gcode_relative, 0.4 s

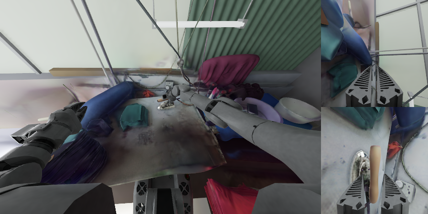R 765 -40 97, 55 21 -81, 75 29 59, 74. L 364 412 426, 92 24 -31, 32 0 95, 17. Base. Head 0 47. Camera 59 25 754, 67 0 -74, 0 -100 0

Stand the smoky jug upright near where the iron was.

T1 G91 G1 X-18.7 Y-1.1 Z26.8 A0.7 B0.8 C-0.3 S75.1
T2 G91 G1 X0.0 Y0.0 Z0.0 A0.0 B0.0 C0.0 S17.6
